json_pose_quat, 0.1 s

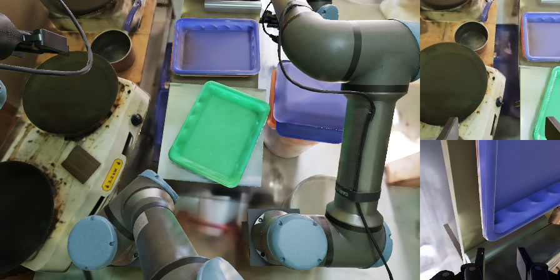R 806 -263 128, 59 44 -68, 2 83 55, 38. L 370 287 529, 44 -2 -90, -1 -100 2, 88. Camera 40 -51 945, 31 2 -95, -1 -100 -2
{"right": {"position": [0.806, -0.263, 0.128], "rotation": [0.296, 0.098, 0.910, 0.271], "gripper": 0.038}, "left": {"position": [0.370, 0.287, 0.529], "rotation": [0.009, 0.974, -0.005, 0.226], "gripper": 0.088}}

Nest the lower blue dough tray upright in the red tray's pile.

{"right": {"position": [0.806, -0.266, 0.137], "rotation": [0.299, 0.097, 0.910, 0.271]}}
